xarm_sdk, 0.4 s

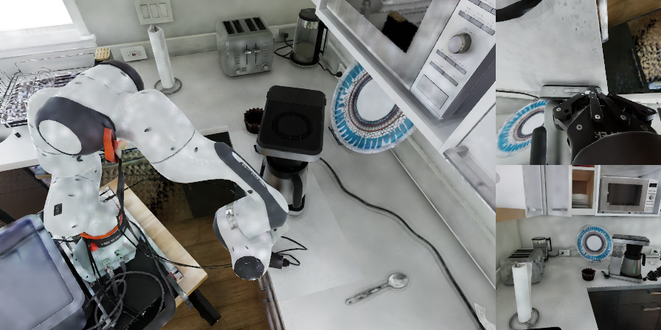R 401 -313 24, 64 44 -64, -57 82 0, 0. Camera 39 -602 873, 43 44 -79, 71 -70 0
arm.set_servo_cartesian([400.5, -313.4, 24.0, -179.8, 50.5, -145.3])
arm.set_gripper_position(1)

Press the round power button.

arm.set_servo_cartesian([404.8, -312.9, 22.2, -180.0, 49.8, -146.3])
arm.set_gripper_position(0)
